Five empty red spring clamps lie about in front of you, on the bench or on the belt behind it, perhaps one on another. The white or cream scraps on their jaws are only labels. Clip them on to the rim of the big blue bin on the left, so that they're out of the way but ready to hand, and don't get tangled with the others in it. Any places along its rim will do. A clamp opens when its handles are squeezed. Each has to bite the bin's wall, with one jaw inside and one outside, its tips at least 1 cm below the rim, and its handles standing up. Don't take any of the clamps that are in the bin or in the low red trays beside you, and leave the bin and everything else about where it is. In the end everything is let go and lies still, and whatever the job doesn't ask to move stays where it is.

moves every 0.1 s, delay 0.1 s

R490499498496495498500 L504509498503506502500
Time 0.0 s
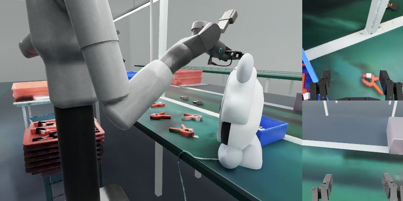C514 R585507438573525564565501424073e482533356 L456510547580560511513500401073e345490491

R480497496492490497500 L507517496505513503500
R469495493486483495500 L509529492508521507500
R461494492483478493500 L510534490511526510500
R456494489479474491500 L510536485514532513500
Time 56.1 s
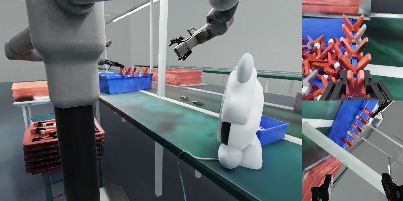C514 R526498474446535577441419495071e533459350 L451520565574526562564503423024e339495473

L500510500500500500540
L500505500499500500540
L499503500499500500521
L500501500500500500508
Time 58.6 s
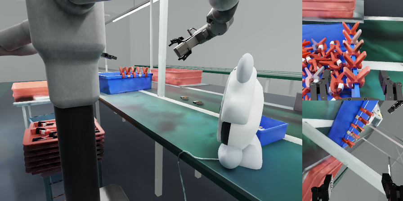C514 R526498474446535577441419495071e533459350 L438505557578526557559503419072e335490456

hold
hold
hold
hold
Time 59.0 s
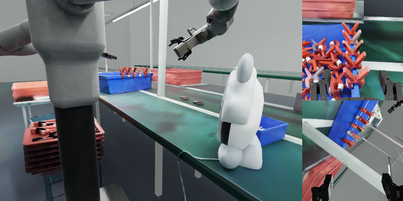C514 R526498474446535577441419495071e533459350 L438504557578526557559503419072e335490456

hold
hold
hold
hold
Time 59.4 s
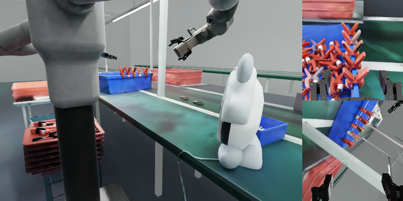C514 R526498474446535577441419495071e533459350 L438504557578526557559503419072e335490456

hold
hold
hold
hold
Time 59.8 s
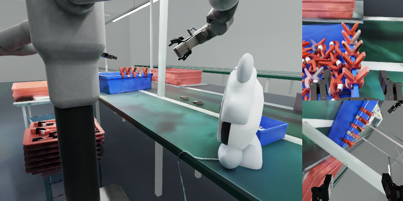C514 R526498474446535577441419495071e533459350 L438504557578526557558503419072e335490456

done
